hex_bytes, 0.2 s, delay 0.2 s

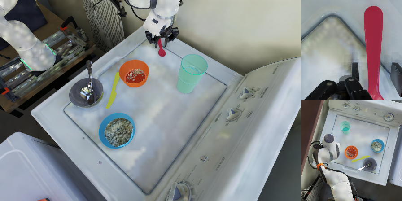R 42 523 560, -3 97 23, 99 0 14, 43. Camera 544, -1 89 45, 100 1 0

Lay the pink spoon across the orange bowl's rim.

7FE7F980B7EF80C7FAFF1
